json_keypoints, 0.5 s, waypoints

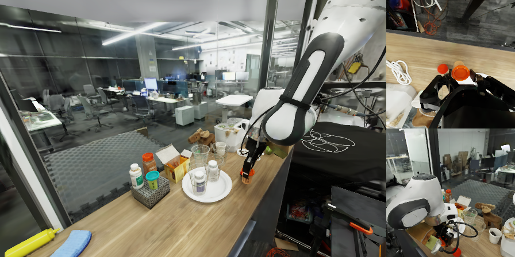R 478 -96 82, 14 2 -99, -13 99 0, 51. Camera 286 427 488, 64 -68 -37, -74 -67 -4
{"arm": {"points": [461.1, -98.4, 200.6, 482.4, -131.6, 81.8, 473.0, -60.9, 81.8]}}

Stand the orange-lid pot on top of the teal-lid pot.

{"arm": {"points": [504.4, -12.9, 285.6, 521.0, -26.0, 166.5, 517.2, 4.6, 166.6]}}
